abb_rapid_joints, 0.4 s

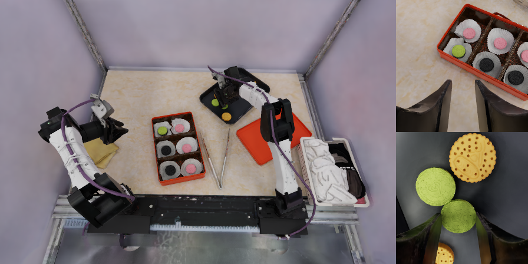R joints 21 140 116 -37 -6 -12, 521 -94 22, 40 28 -87, 56 -83 0, 43. L joints 39 68 65 -81 68 84, 236 313 253, 62 -69 -39, -75 -67 -1, 29. Camera -149 42 932, 48 0 -88, 2 -100 1
T_ROB_R: MoveAbsJ [21.3,139.7,116.1,-36.6,-5.5,-12.0], vmax, fine, tool0;
T_ROB_R: g_MoveTo 43.1;
T_ROB_L: MoveAbsJ [39.4,67.7,65.4,-81.0,67.7,84.0], vmax, fine, tool0;
T_ROB_L: g_MoveTo 29.2;

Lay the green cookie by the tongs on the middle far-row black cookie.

T_ROB_R: MoveAbsJ [23.6,135.0,126.4,-51.7,-4.9,-11.5], vmax, fine, tool0;
T_ROB_R: g_MoveTo 32.6;
T_ROB_L: g_MoveTo 30.3;
